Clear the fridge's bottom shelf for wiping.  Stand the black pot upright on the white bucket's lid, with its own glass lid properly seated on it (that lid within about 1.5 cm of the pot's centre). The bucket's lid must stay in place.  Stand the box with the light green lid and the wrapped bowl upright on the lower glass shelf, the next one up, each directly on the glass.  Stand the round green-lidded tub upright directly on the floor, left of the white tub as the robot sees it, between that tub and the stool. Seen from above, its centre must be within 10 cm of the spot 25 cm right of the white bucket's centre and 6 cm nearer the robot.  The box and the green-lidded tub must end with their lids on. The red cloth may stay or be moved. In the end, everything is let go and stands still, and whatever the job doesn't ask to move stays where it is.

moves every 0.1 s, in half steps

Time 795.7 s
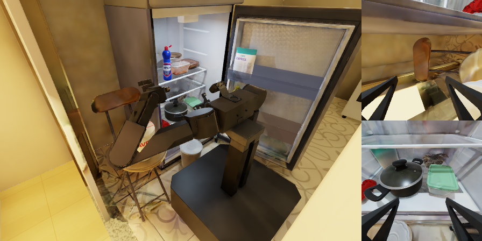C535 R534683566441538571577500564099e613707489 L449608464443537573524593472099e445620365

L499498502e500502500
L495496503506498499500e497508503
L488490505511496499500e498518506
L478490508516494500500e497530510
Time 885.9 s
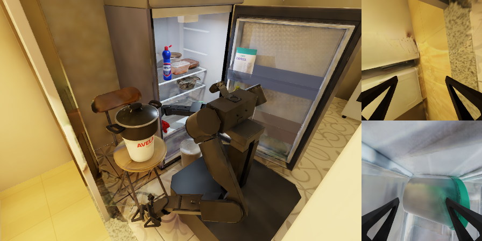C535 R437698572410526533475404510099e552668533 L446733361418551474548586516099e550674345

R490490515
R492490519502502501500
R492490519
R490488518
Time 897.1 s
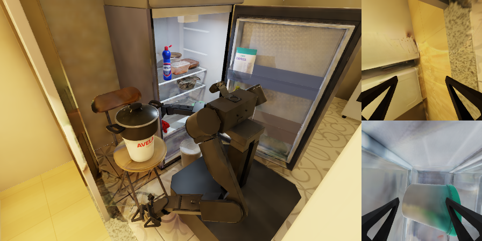C535 R442696576413526542477403512099e557670535 L446733361418551474548586516099e550674345

R482506490501490498500
R482510485500488497500
R483512486500490497500
R486510489500492497500
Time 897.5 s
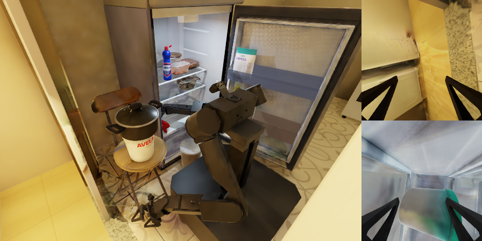C535 R438696575410525536477403510099e554668535 L446733361418551474548586516099e550674345

R491510490
R495508491
R498508490
R498508490
R498508490
R498508490
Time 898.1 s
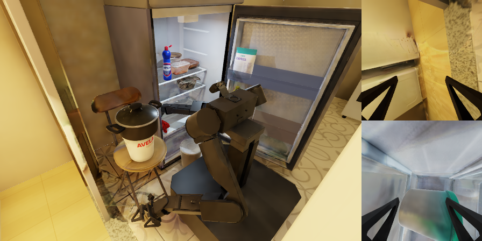C535 R438696575410526535476403510099e553667535 L446733361418551474548586516099e550674345

R499506492
R499506494
R500504497e499494504
hold
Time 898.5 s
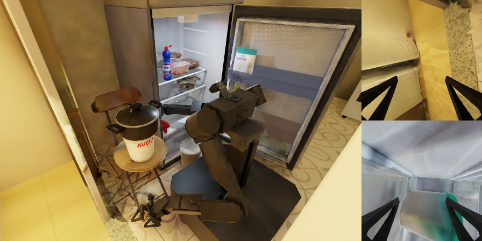C535 R437697572410526534476404510099e553667535 L446733361418551474548586516099e550674345

R503504503
R504498511
R502496507
R501498506
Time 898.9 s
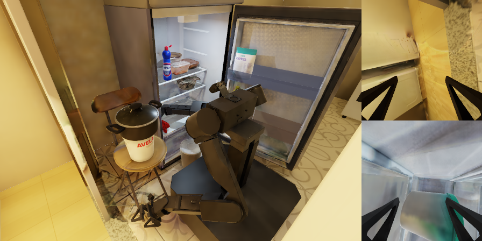C535 R437698572410527534475404509099e553666535 L446733361418551474548586516099e550674345

R502496504
hold
hold
hold
R486502520500502500500
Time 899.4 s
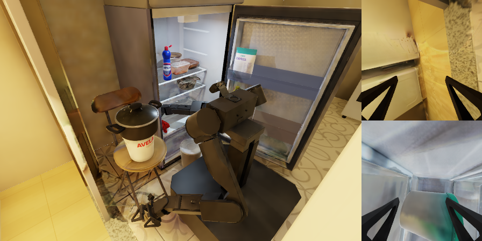C535 R437697573409526534476403509099e551665535 L446733361418551474548586516099e550674345

R471502535500506500500
R478506549498516496500
R485506534497520497500
R509516536496524499500
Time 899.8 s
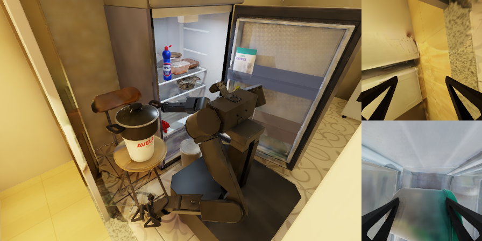C535 R432693581412522541479403508099e542656534 L446733361418551474548586516099e550674345

R523530538494526495500
R532522540495524496500
R543526551494524495500
R550518562496518499500
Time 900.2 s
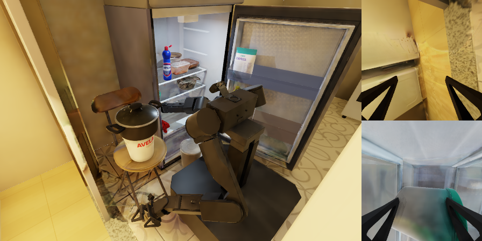C535 R434695586418525552479403513099e540654533 L446733361418551474548586516099e550674345

R556512570498516499500
R567520576498518496500
R570514579498518499500
R566508568497514500500
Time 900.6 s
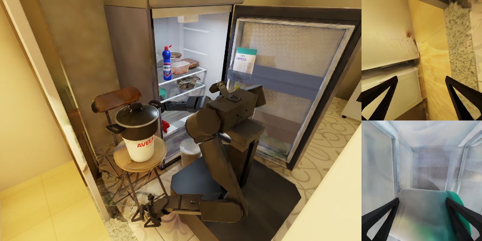C535 R442695596423525559479403514099e544655536 L446733361418551474548586516099e550674345

R559512551497512500500
R552510538499508502500
R550508537497510500500
R555506543499510502500
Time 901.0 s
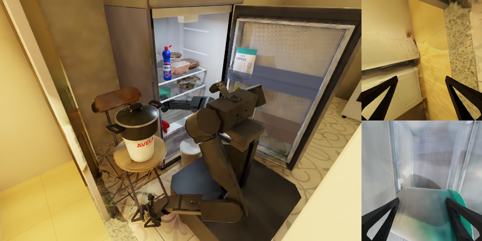C535 R452696605427526563480403516099e553659541 L446733361418551474548586516099e550674345

R557504547499510502500
R543506536499508502500
R540506530499508502500
R533506522497508500500
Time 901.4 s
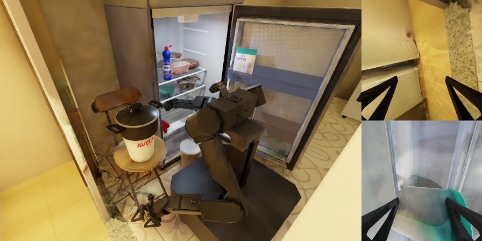C535 R459696610430526567480403516099e557660543 L446733361418551474548586516099e550674345

R532506521499506502500
R527506520
R529508521497506500500
R526508519497506500500
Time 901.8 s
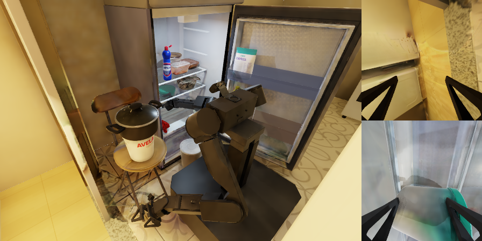C535 R462696613431526568481403517099e560661544 L446733361418551474548586516099e550674345

R527506520499506502500
R527508520499506502500
R529508521497506500500
R529508521497506500500
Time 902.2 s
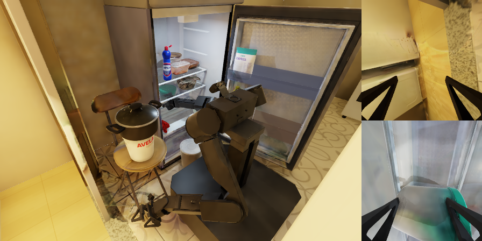C535 R464696615432526569481403518099e561661544 L446733361418551474548586516099e550674345

R524508518
R520508514
R516510508
R515510507
R515508507
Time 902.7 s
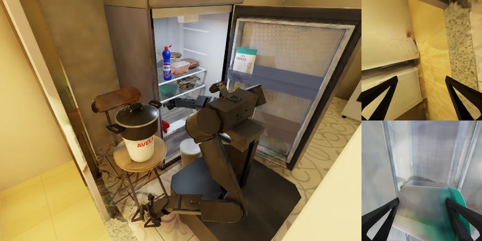C535 R465696615433526569482403518099e562661545 L446733361418551474548586516099e550674345

R514508509
R512508507
R507506504
R506506502
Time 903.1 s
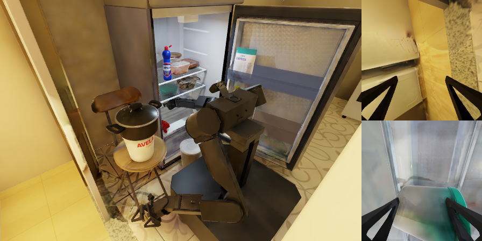C535 R466696616433525570483403518099e563662545 L446733361418551474548586516099e550674345

R504504501
R502504501
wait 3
R511502483502500501500
R519502464505500504500
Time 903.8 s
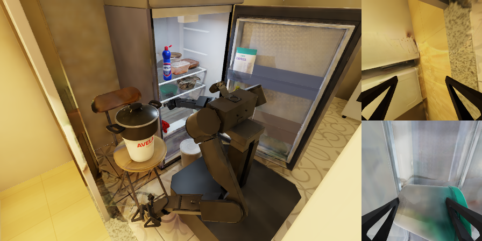C535 R469697616435525571482403518099e565664545 L446733361418551474548586516099e550674345

R527502449508498506500
R513492438506494508500
R505468434508500512500
R513460438511510512500
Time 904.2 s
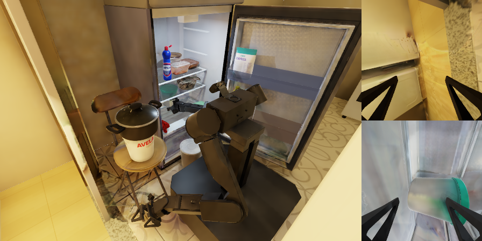C535 R476701609438523574484403517099e576674542 L446733361418551474548586516099e550674345

R522460435513514513500
R533474429511516512500
R518480447506506508500
R515474450506504508500
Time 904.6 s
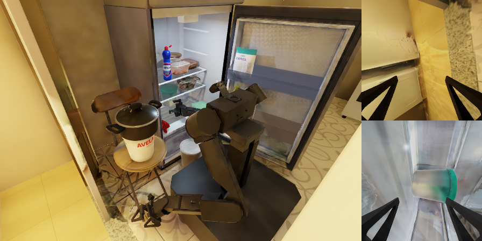C535 R485700599447517583490402514099e584683536 L446733361418551474548586516099e550674345

R530464452511514509500e525536466
R523464447509510510500e525536464
R528488435504508508500
R532476436508510506500
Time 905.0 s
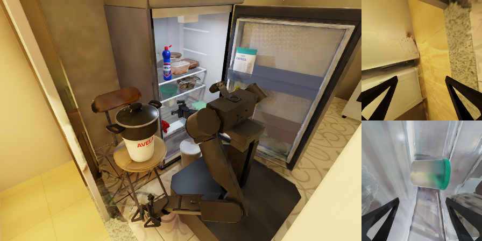C535 R495697592458511590493401509099e591689530 L446733361418551474548586516099e550674345

R531464435509508510500
R537466440508508509500
R541472441508508506500
R544470438509508508500
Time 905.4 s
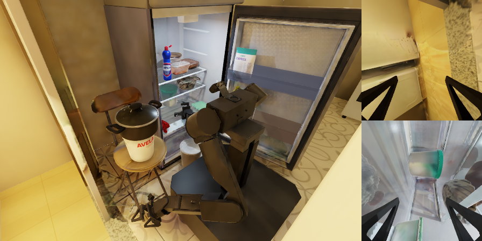C535 R505695582467506594496400505099e598694524 L446733361418551474548586516099e550674345

R521474455505502507500e520520470
R520476454503500505500e521520468
R534468450505506507500
R541468435505504509500
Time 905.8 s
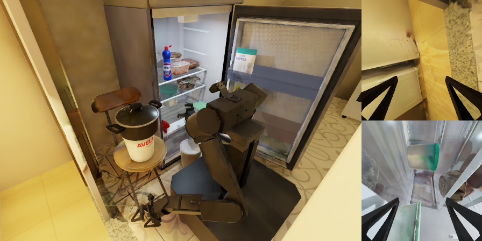C535 R513693575472503596497400503099e604697519 L446733361418551474548586516099e550674345

R525478451504500508500
R527478458503500505500
R538474451505504504500
R547468440508504506500
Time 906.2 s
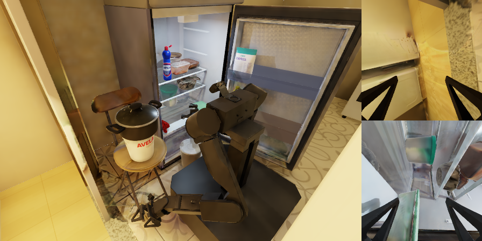C535 R522691568477501597498400501099e611699513 L446733361418551474548586516099e550674345

R528484453
R530492460502504504500e523512462
R542494459503510505500e524514455
R554500451501512506500
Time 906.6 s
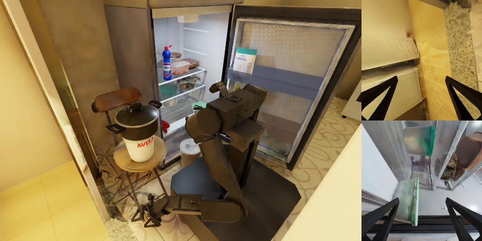C535 R532692561483499599498400499099e617701507 L446733361418551474548586516099e550674345

R532504462499506504500
R527506480501512506500
R533514491502518507500
R536528491499518504500
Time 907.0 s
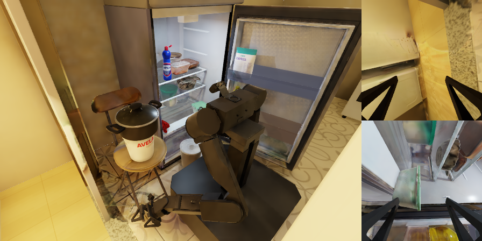C535 R540694559494497600500400497099e621702501 L446733361418551474548586516099e550674345

R526536485497514500500e498516443
R512528492499512502500e485518446
R505524497496512505500
R502520501497508503500
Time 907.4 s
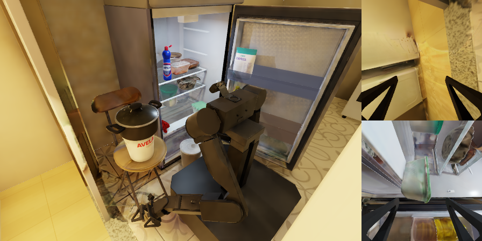C535 R545700558502498600499400498099e622704495 L446733361418551474548586516099e550674345

R502516501497508503500
R500512497497506503500e481510466
R494510495497504503500e479512462
R498514493497506503500
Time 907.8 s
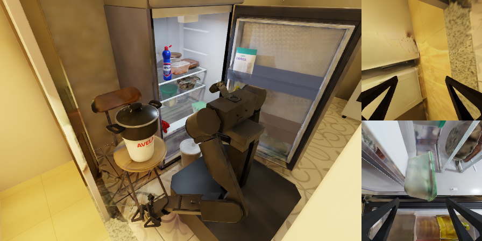C535 R547703560507499600499400499099e620705491 L446733361418551474548586516099e550674345

R498512496500506503500
R497508497
R491504495
R489498494e484506482
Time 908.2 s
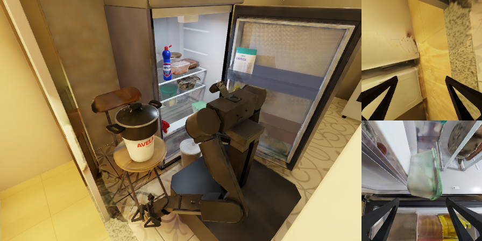C535 R548705560510498600498400499099e620705490 L446733361418551474548586516099e550674345

R488496493e484506482
R491496490
R489496491
R488494493
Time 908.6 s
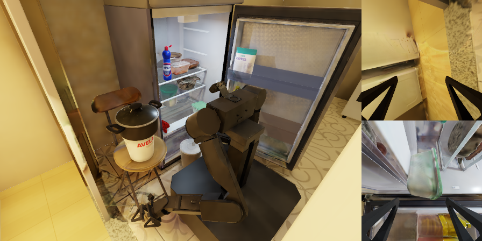C535 R548705560510499599499400499099e619706488 L446733361418551474548586516099e550674345

R488494493
R492494494
R495496496
R498498499
hold
R501498521
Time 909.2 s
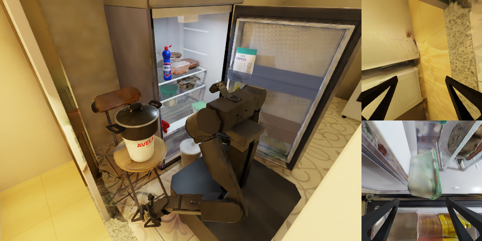C535 R547705560509499600500400499099e618706488 L446733361418551474548586516099e550674345

R501498543
R507500555500504500500
R508496556
R510498550
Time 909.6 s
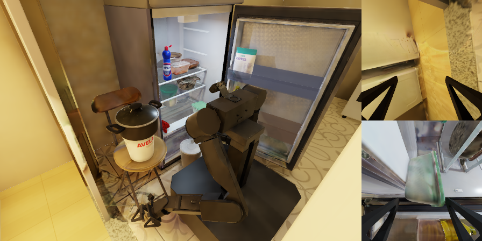C535 R546705566510500600501400500099e616706491 L446733361418551474548586516099e550674345

R512502533
R510502529
R508500528
R510498532
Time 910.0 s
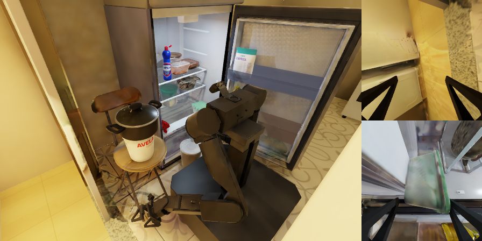C535 R547706569510501600501400501099e616705493 L446733361418551474548586516099e550674345

R510496532
R509498530
R510498529
R508498528
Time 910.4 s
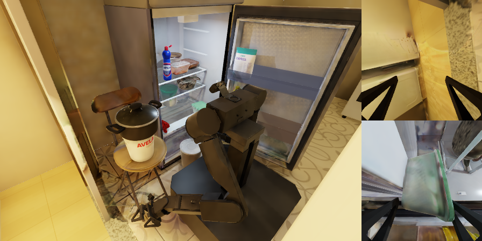C535 R547705572510500600501400500099e616705495 L446733361418551474548586516099e550674345

R509498520
R507498516
R508500515
R508498515
R508498515
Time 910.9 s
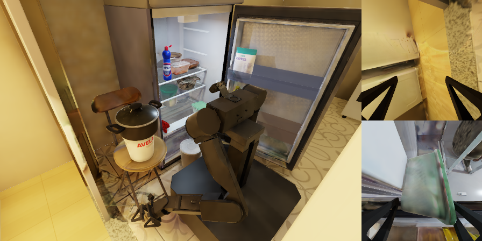C535 R547705573510500600501400500099e616705495 L446733361418551474548586516099e550674345

R508498515
R507498511
R502500504
hold
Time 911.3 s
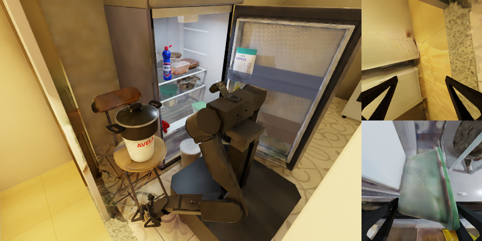C535 R548705575511500599500400500099e616705496 L446733361418551474548586516099e550674345

R502500501500500500460
R502500501500500500460
R500500500500500500460
R500502500498500499460
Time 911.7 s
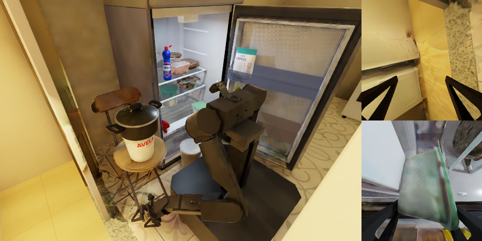C535 R548705575511500599500400500084e616705497 L446733361418551474548586516099e550674345

R500502500500500500460
R501500498500500500460
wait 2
R500486500
R497470503
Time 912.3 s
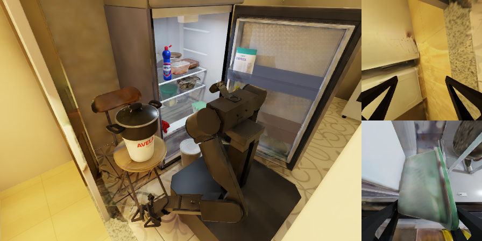C535 R548705575510500599499400501084e616705497 L446733361418551474548586516099e550674345

R496460505
R496450505
R496454505505500504490
R496460505508500506490
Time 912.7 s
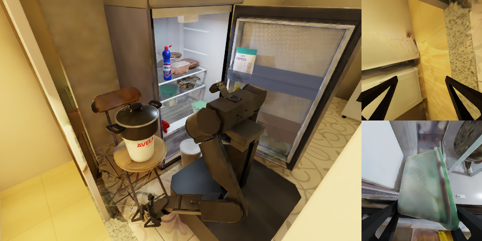C535 R548702575510503599496400503084e616704497 L446733361418551474548586516099e550674345

R496468505506500508490
R496472505505500507490
R496472505505500507490
R496472505506500505490
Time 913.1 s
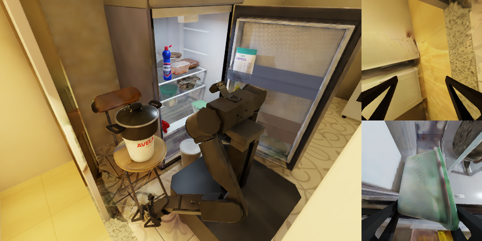C535 R548701575510502599497400502084e616704498 L446733361418551474548586516099e550674345

R497476503506500505490
R499486502
R500496500
hold
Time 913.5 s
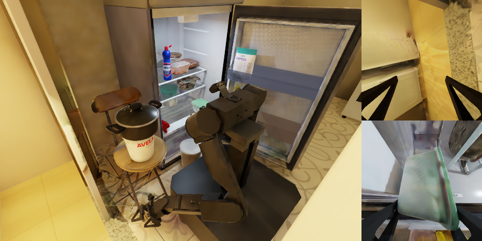C535 R547699576510500599499400500084e616704498 L446733361418551474548586516099e550674345

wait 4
R490492528497496500490
R481486554494492501490
R483480561497494500490
R486482564497496500490
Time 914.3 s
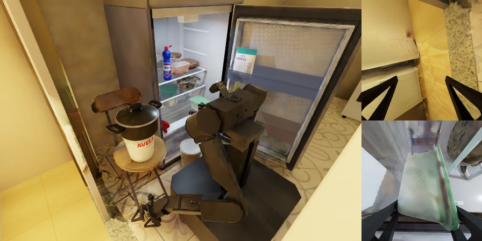C535 R544695583506501600500400501084e614703504 L446733361418551474548586516099e550674345

R480498564493492499490
R484498557496494499490
R486494561498498499490
R479500566497496497490
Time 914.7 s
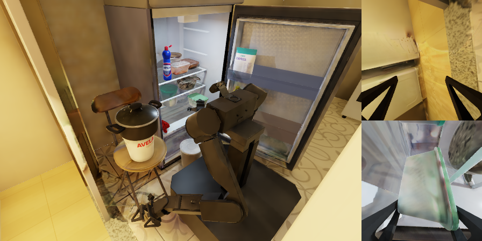C535 R540693595501504600500400504084e610700513 L446733361418551474548586516099e550674345

R476504563496496499490
R479504566e465486533
R477510569497498497490
R475514565
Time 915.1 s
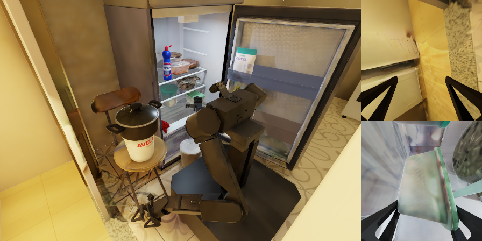C535 R536692609498504600499400504084e604696521 L446733361418551474548586516099e550674345

R469512563496498499490
R466514563
R469516560496498499490
R461516559494496501490
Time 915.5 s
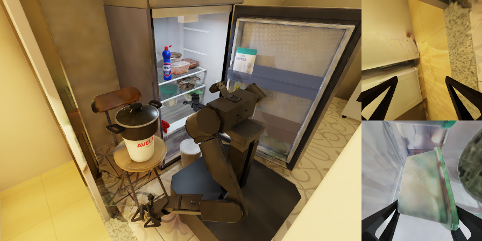C535 R531691620497503600498400503084e598691528 L446733361418551474548586516099e550674345

R459518559494494501490
R464518543494496501490
R464516540496494499490
R457520542496490499490
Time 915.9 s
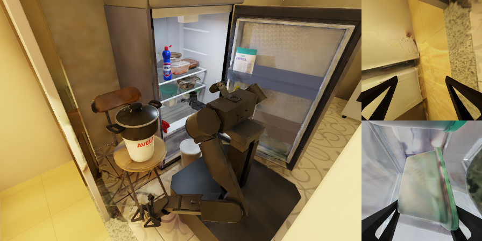C535 R526691632493503600499400503084e590684536 L446733361418551474548586516099e550674345

R451520553494490498490
R445514553496490499490
R445514553496490499490
R446522549494490498490
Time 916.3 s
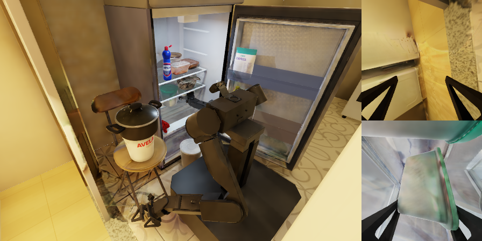C535 R517690644485502599501400502084e580674544 L446733361418551474548586516099e550674345

R457528537491482495490
R464532522489474494490
R470530496495478496490
R467528478495486496490
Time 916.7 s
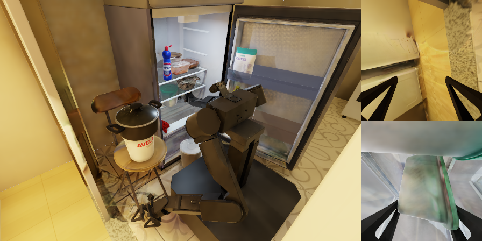C535 R511692649472505596498400505084e574665548 L446733361418551474548586516099e550674345

R454514462498486499490
R443506453500484500490
R433500447502480501490
R429496444500480503490
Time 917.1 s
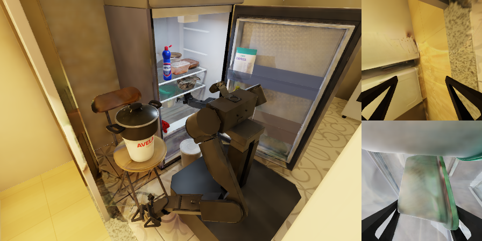C535 R507694644466507594496400506084e575668546 L446733361418551474548586516099e550674345

R424494442502480504490
R423496439502478504490
R423498439500476503490
R423496439500474503490
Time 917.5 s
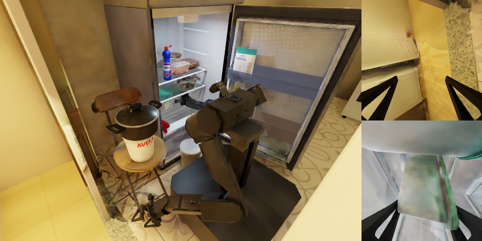C535 R499695637456507589496400506084e576672544 L446733361418551474548586516099e550674345

R420494439500472503490
R419492438500470503490
R415490437500466503490
R410486436502464504490
